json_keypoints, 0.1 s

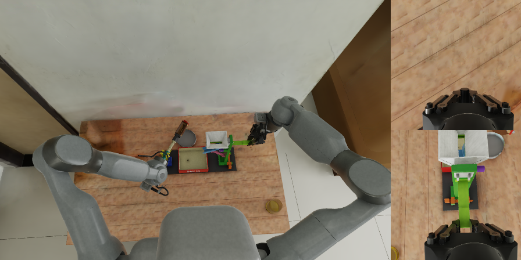R 494 -282 216, 0 24 -97, 100 0 0, 20. L 367 179 87, 11 20 -97, 46 86 23, 16. Camera 48 -18 1272, 44 -2 -90, -4 -100 0
{"right": {"points": [493.8, -311.8, 332.7, 474.2, -282.5, 216.3, 513.9, -282.5, 216.4]}, "left": {"points": [354.0, 155.8, 203.7, 375.4, 194.8, 90.9, 359.1, 164.1, 82.8]}}

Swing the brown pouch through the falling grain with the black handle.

{"right": {"points": [493.3, -315.7, 332.7, 483.3, -286.2, 216.3, 503.3, -286.1, 216.4]}, "left": {"points": [354.0, 156.1, 203.8, 371.9, 188.2, 89.1, 362.7, 171.0, 84.6]}}
